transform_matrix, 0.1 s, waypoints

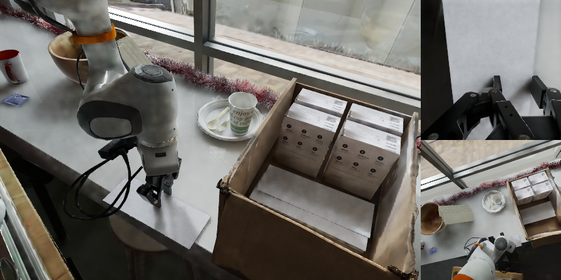R 350 -158 13, -6 0 -100, 96 29 -6, 40. Camera 134 -542 603, 52 53 -68, 73 -69 2
matrix: -0.290 0.955 -0.057 0.350 0.957 0.290 -0.005 -0.158 0.012 -0.056 -0.998 0.013; gripper: 0.040

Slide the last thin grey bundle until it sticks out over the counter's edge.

matrix: -0.293 0.954 -0.058 0.350 0.956 0.293 -0.009 -0.161 0.009 -0.058 -0.998 0.012
